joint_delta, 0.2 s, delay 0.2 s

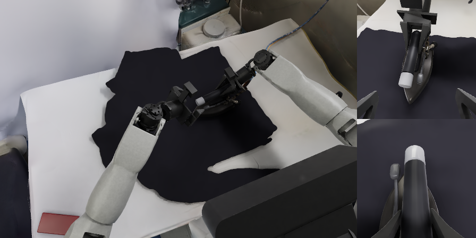R joints -22 -48 33 83 -20 -2 76, 549 -224 131, -7 83 -56, 100 6 -3, 32. L joints 23 31 -42 -112 19 45 36, 498 -77 239, 23 -81 -55, -96 -27 -1, 89. Camera 174 107 992, 35 -14 -93, -36 -93 0

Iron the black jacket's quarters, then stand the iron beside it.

R565454445524456477432468 L503506492504505510484501
